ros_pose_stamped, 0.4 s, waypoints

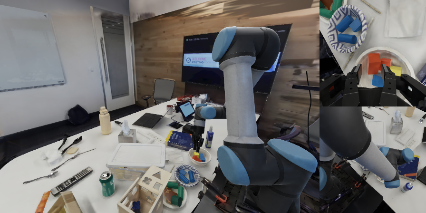R 375 -174 115, -15 35 -92, 71 -61 -35, 37. Camera 100 526 684, 61 -71 -36, -75 -66 1
pose: {position: {x: 0.3746, y: -0.1737, z: 0.1155}, orientation: {x: -0.896, y: -0.397, z: -0.001, w: 0.197}}
gripper: {position: 0.0371}

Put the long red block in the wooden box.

pose: {position: {x: 0.3698, y: -0.1799, z: 0.1140}, orientation: {x: -0.897, y: -0.394, z: -0.002, w: 0.199}}
